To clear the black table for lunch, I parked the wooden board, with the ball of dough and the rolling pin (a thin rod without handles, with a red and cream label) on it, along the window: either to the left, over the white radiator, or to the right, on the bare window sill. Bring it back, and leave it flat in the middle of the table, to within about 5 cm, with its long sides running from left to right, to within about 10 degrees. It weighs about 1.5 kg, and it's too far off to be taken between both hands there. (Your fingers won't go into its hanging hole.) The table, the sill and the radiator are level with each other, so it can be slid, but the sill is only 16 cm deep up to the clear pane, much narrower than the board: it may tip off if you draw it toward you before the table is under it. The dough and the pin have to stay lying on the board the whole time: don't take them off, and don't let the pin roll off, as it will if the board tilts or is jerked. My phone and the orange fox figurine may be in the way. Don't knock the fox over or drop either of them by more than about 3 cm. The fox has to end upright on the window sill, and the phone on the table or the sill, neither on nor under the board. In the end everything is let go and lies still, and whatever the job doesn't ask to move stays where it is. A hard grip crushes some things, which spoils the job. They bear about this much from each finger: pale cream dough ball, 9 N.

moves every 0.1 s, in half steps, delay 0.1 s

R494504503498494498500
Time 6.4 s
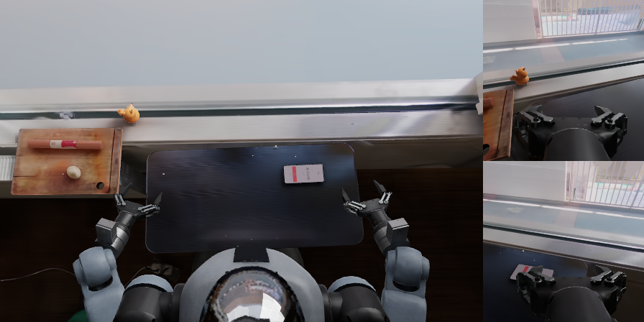C578 R589763290484557581598497522103e585717141 L421765287523560577596500471103e434729144

R488508505495488494500
R483514508493482491500
R475518511491476489500e587470529
R471522511488470485500e605462543
R469526509486468483500
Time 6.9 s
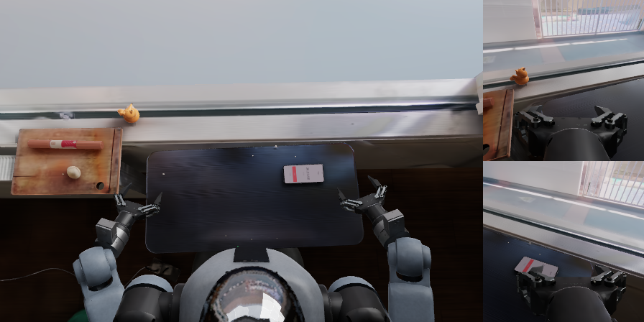C578 R584767292475564573591490540103e600713148 L421765287523560577596500471103e434729144

R469526509486468485500
R467522513486468485500
R469524513486468485495e597454584
R469522513488468485495e594444593
R473526511486468483495
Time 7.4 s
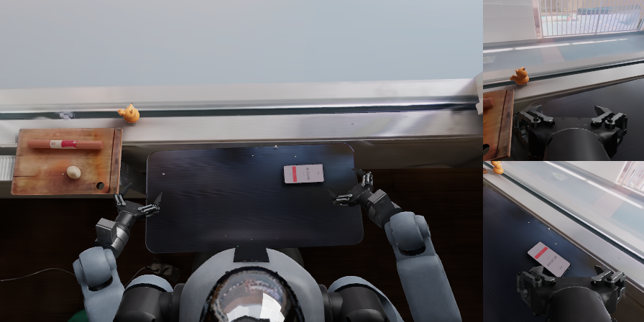C578 R575773294466576555573485566100e624703168 L421765287523560577596500471103e434729144

R471526511486468483500
R471522513488468485500
R471524513486468485500e560416633
R473524515486468483500e555376661
R477524514488466481500
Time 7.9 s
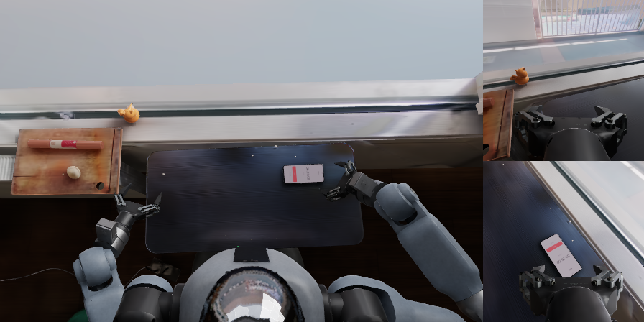C578 R567779297463586534548486587098e637683201 L421765287523560577596500471103e434729144

R479524512488468483500
R483530508486466479500e449362692
R477530506486466481500
R473526511486468483500
R473526513488468485495
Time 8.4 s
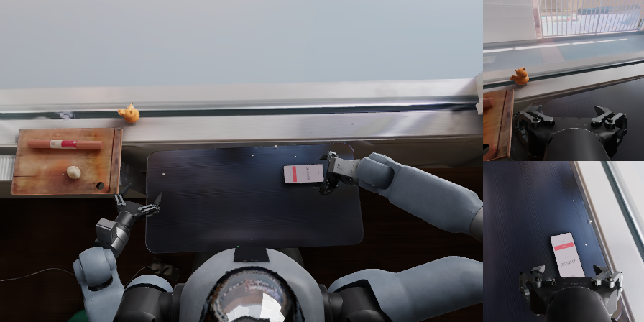C578 R560785300470594514518492598098e631651245 L421765287523560577596500471103e434729144

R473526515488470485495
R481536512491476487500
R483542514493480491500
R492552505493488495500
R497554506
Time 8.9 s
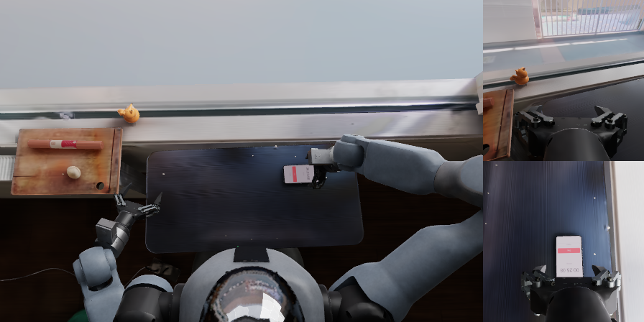C578 R555794302478598501497499600093e617650266 L421765287523560577596500471103e434729144

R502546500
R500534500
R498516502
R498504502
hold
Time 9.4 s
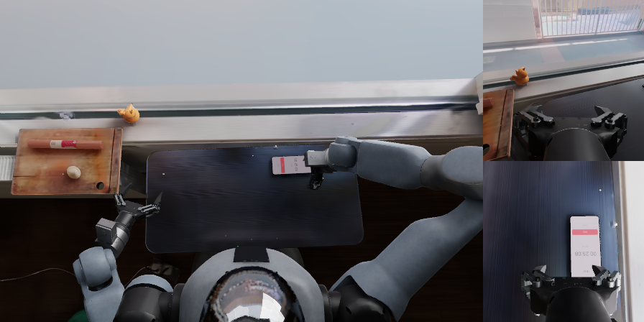C578 R555801302478598500497499600093e615654271 L421765287523560577596500471103e434729144

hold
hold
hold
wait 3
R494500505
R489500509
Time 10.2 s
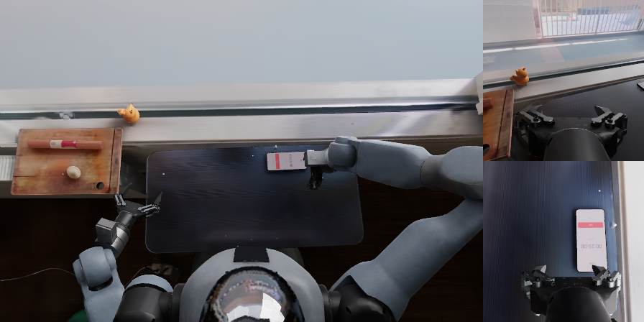C578 R554801303478598500497499600093e614654272 L421765287523560577596500471103e434729144

R478500518
R474502523
R467500530
R465500532500498498500
R465500534
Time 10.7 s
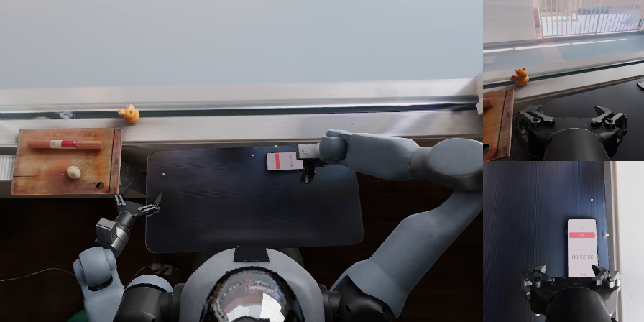C578 R546801309478598500496499600093e609656277 L421765287523560577596500471103e434729144

R467502532
R476508525
R482510518
R491516509
R496518504
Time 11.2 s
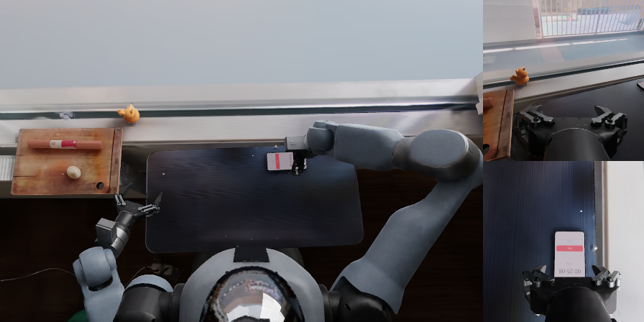C578 R540803315478598500495499600093e603658282 L421765287523560577596500471103e434729144

R500520500
R500518500
R500514500
R502510500
R500504500500500500461
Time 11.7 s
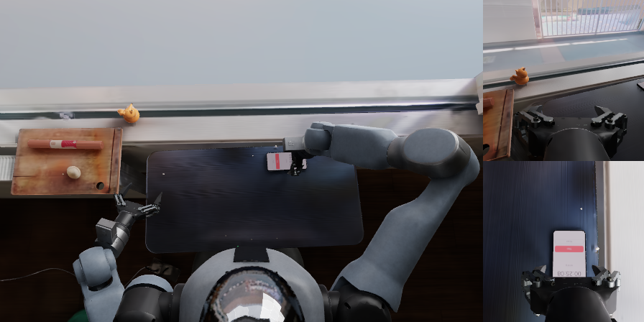C578 R540807315478598500496499600093e601661283 L421765287523560577596500471103e434729144

R500502500500500500461
R500500500500500500472
R502500500500500500484
R502500500500500500483
R502500500500500500483
R502492500
R502484500
R500472500
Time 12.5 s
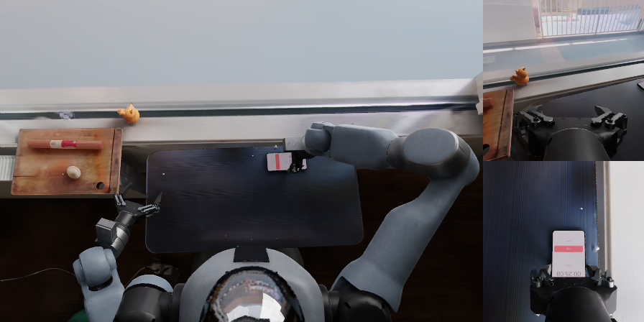C578 R540806315478598500496499600071e602660283 L421765287523560577596500471103e434729144

R500468500
R500470500
R502474500
R502484500
R502494500
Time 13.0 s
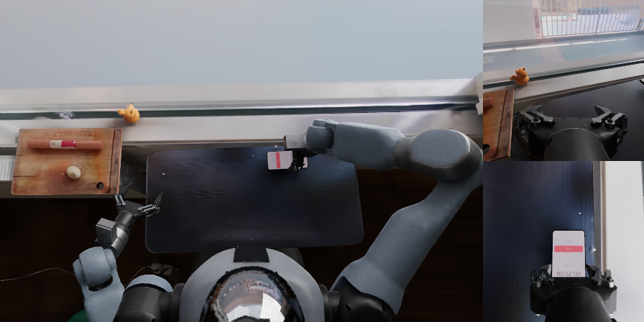C578 R540800315478598500495498600071e603657281 L421765287523560577596500471103e434729144

hold
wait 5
R500500518
R501500534
R501502564
R500504580
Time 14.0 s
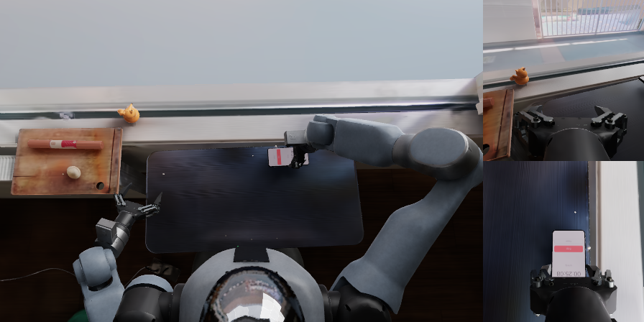C578 R541800321479598499495500600071e600657283 L421765287523560577596500471103e434729144

R502506602
R505506610
R506510600502504500490
R505516586e472544519
R502522556e479542514
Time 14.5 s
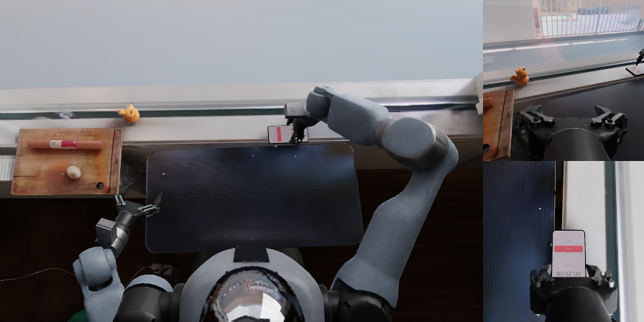C578 R542802344479598499496500600071e592664289 L421765287523560577596500471103e434729144

R500526538
R498524518
R497522506
R496514502
R496508502
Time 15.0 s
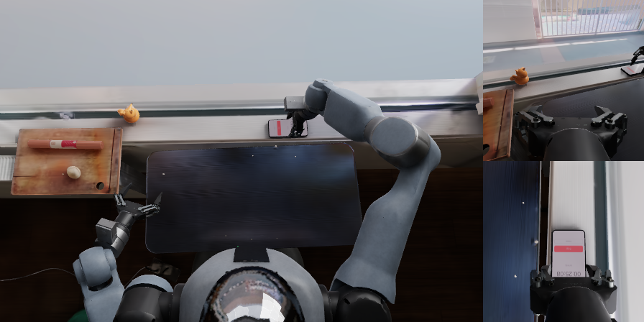C578 R542807348479598500497500600071e589670291 L421765287523560577596500471103e434729144

R496504504
R496504500
R496504500502500502517
R496502498502500502517
R498502498500498500514
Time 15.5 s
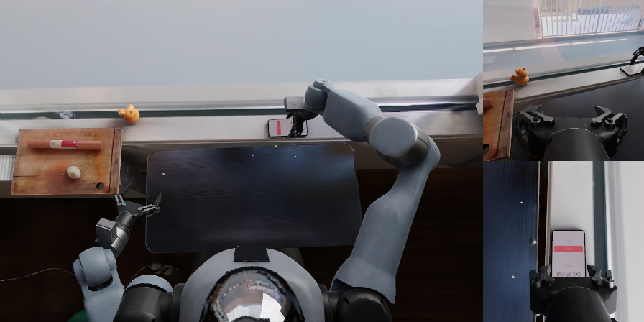C578 R542807348478598501497498600083e588671291 L421765287523560577596500471103e434729144

R498502500
hold
hold
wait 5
R498482498 L488502497503500506500
R498466498 L477506494505502512500
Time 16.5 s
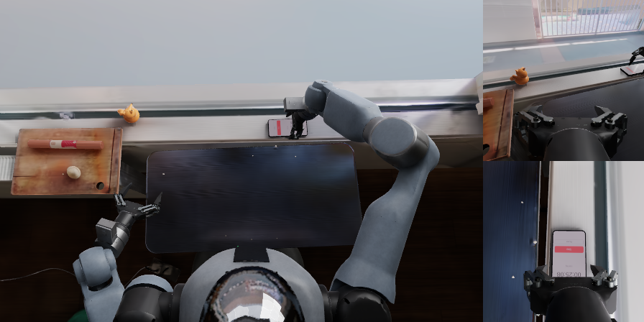C578 R542807348478598500496499600087e590669290 L421765288523559577596502471103e434727143

R489440491501502506500 L456514486506502519495e481454470
R480428480499502512500 L444516482509500527495e476442464
R464424461500502520508 L437522478511502531492
R448426447499504526508 L435522478511504531495
R445436437499502528512 L429524475511502533493e494460479
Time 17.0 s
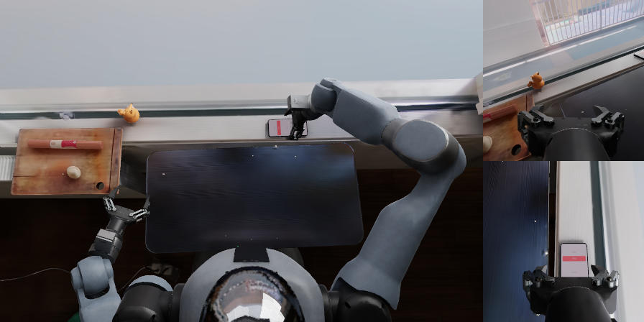C578 R535790341465594501500499600094e599661285 L407768284511555583591528470095e432719138

R444444439499502528508 L427522475511502533495e486456479
R457458450498502522506 L435528475509504533493
R468468465500500516500 L431524477511502533495
R482482484501500508500 L431524477513502531493e489482493
R494492497e509504493 L429524477513502533495e478480496
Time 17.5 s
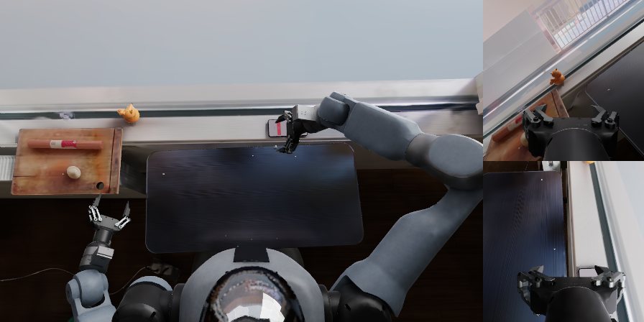C578 R526781330450586501501499600102e609659277 L388771280497543590576560474086e432714135

R498496502e506506497 L433528475509502533493
L433526475511502531495
L429522477513502531493e485512510
L423524476511500533495e477510512
L433528479511502533493
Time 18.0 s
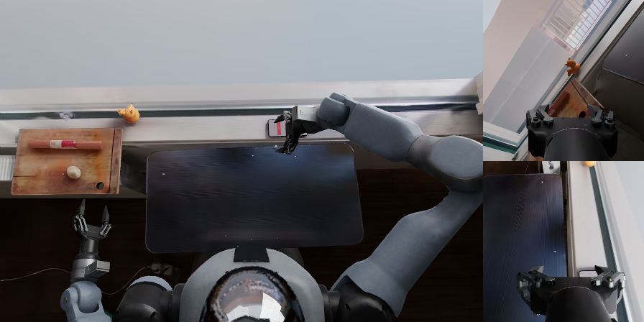C578 R525781331449586502501499600102e610659277 L370775274487530595551584481076e428715137

L438530482513502531495
L444534488513502531494e471528527
L449538489513502533500e459522528
L466548498511504533495
L472556501511502531500
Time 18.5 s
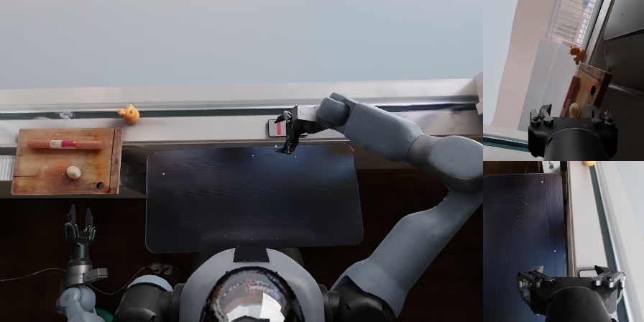C578 R525781331450586502501499600102e610659277 L358783272484512598521597491067e421723145

L477556506511502527495e461536548
L477558508511500525500e449528551
L483562510506502519500
L487566511503500512500
L487550511501498506500
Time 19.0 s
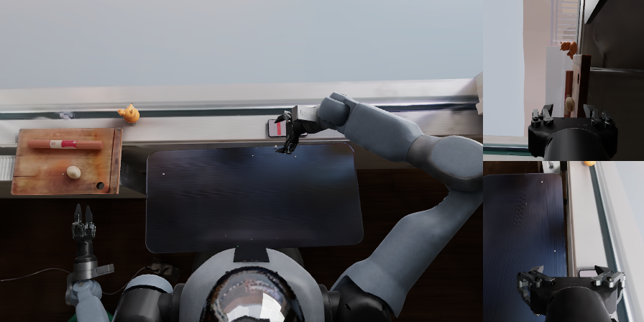C578 R525781331450586502501499600102e610659277 L354796276485499599500600501063e415733156

L495540509e481512528
L496520504e481500514
L498508502
hold
hold
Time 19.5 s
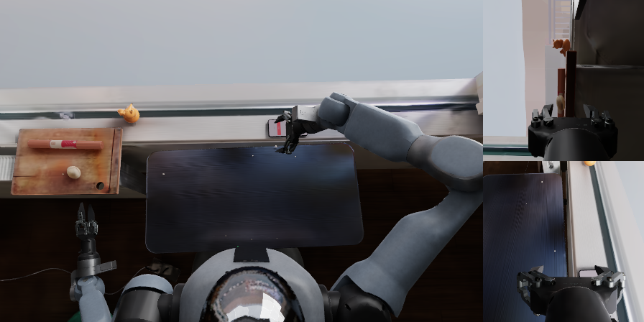C578 R525781331450586502501499600102e610659277 L353801277484500599500600500063e412736161

hold
L499502508
L498504516
L497504528
L496506535
L494506541500500500495e481508526
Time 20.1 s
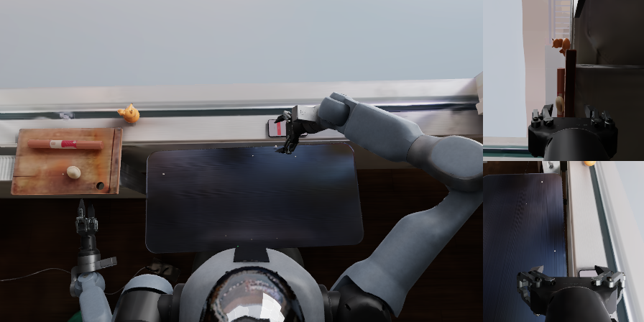C578 R525781331450586502501499600102e610659277 L353801282485500599500600500063e411737164

L492506543500500500495e479506528
L494506543498502500492
L494504541498500500494
L494502537500500500492
L497502532500500500494
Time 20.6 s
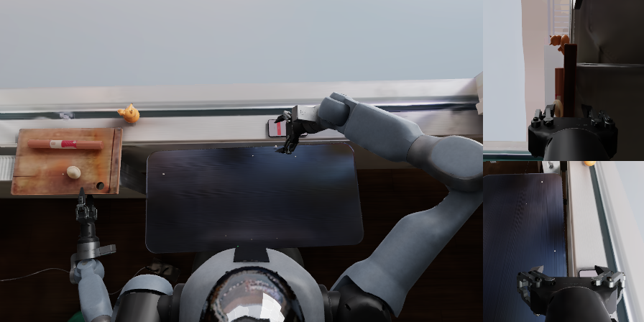C578 R525781331450586502501499600102e610659277 L351802293485499599499600500052e408740170

L498502516
L499502510
L497502514
L499500510500500500460
L500500502500500500460
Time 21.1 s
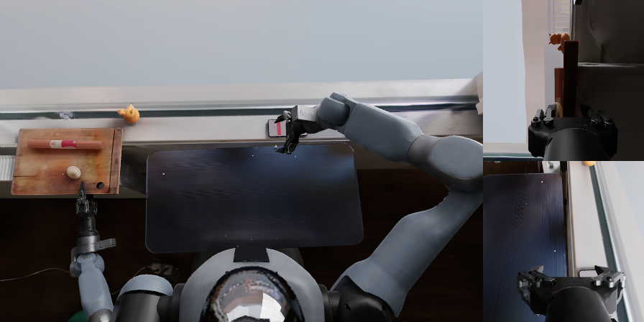C578 R525781331450586502501499600102e610659277 L350802296484500599499600500036e407741173

L500502500500500500464
L500500500500500500479
L500500500500500500478
L500500500500500500478
L500498500
L500494500
L500488500502500498490
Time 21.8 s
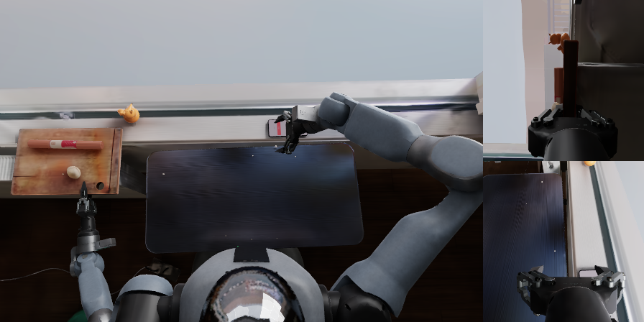C578 R525781331450586502501499600102e610659277 L350802296484500599499600500022e407741173

L500484500504500498490
L500480500506500497490e490492497
L500474502508500497490e488490497
L500472504508502499490
L499470508508502499490
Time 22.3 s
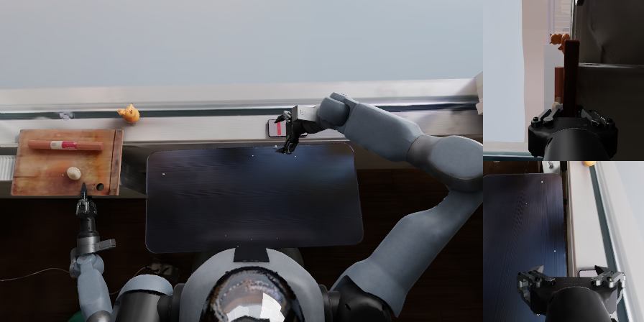C578 R525781331450586502501499600102e610659277 L351802295485500599501600500022e406739172

L497472510508500499490
L497472510508500501490
L497472510508500501490
L497472510508500501490
L497472510508500499490
L497476510
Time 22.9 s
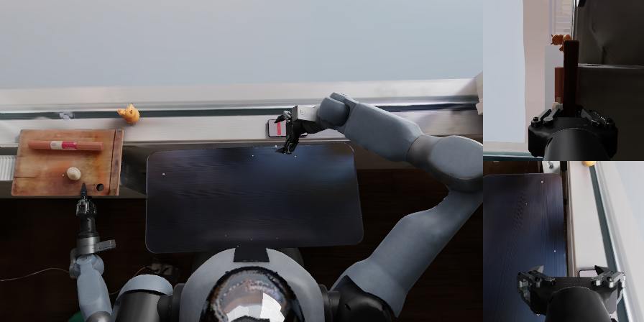C578 R525781331450586502501499600102e610659277 L351801295485499599502600501022e406739172

L497480508
L495484507
L494486505
L494490503
L496494500
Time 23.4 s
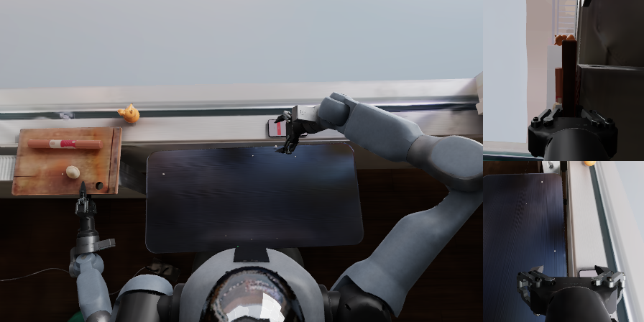C578 R525781331450586502501499600102e610659277 L351799296485498599502600503023e406739172

L496496500
L496498500
hold
hold
hold
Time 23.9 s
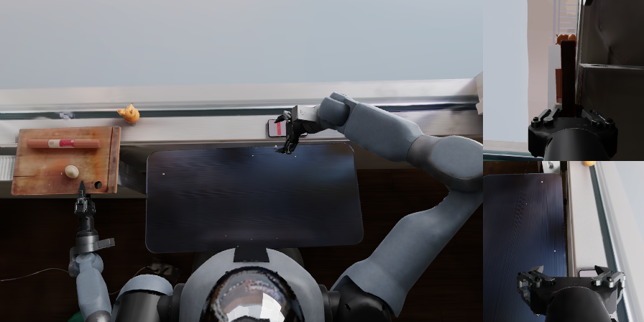C578 R525781331450586502501499600102e610659277 L351798296485497599502600503024e405739172

hold
L504502496
L505502491498502500490
L511502487
L516502484500504500490
L526502481500506500490
L534506476498508500490
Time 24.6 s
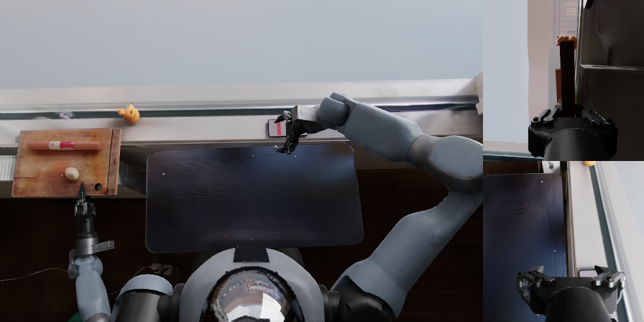C578 R525781331450586502501499600102e610659277 L352797293487496599501600504025e405738170

L544510475498512500490
L550510475498512498490
L556512476498514498490
L558510474498516498490e484476486
L564510475498516498490e482474486
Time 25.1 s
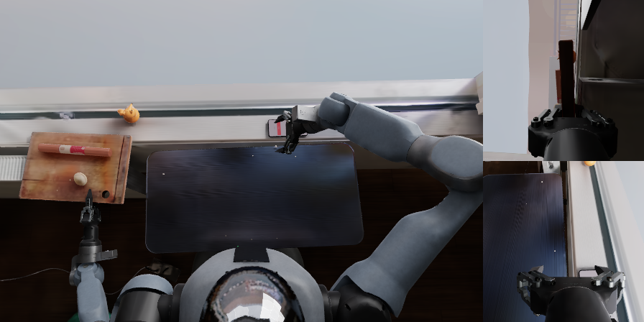C578 R525781331450586502501499600102e610659277 L362797288497496600501600504025e405734166

L564510475498516500490
L566510473498518498490
L566510473496518498490
L566510473498518498490
L569510471498520498490
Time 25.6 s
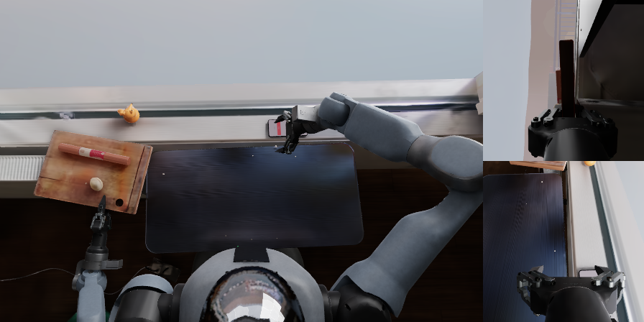C578 R525781331450586502501499600102e610659277 L376797282511496599501600504025e401729163

L567510471498520498490e481478496
L567510469496518498490e481478496
L569510469496520500490
L567510469498518500490
L544512479498512498490
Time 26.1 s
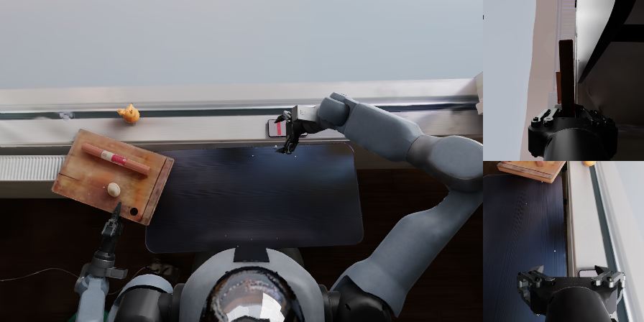C578 R525781331450586502501499600102e610659277 L391797276527497596501600503025e398725162

L536512482498510498490
L536512482498510500490
L536514482496508498490
L532516483496508498490
L530516483496508500490
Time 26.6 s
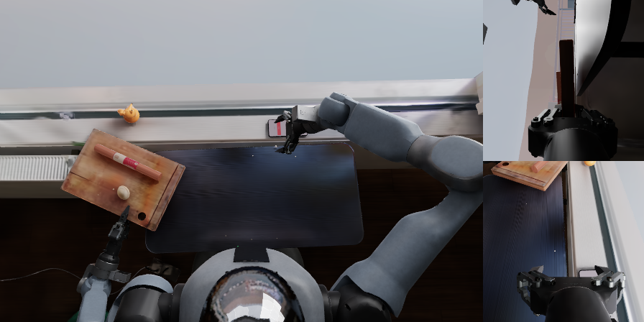C578 R525781331450586502501499600102e610659277 L397798273534496594501600503025e397724162

L529518485496506500490
L519514488
L519518488
L519520488496504500490
L519522488494504501490
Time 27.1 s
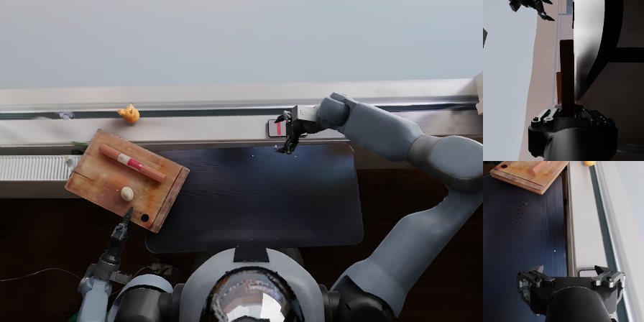C578 R525781331450586502501499600102e610659277 L399799272536497593500600503025e397724162

L515522488494502501490
L513524489494502501490
L513526489494502501490
L513524489494502501490
L513520491
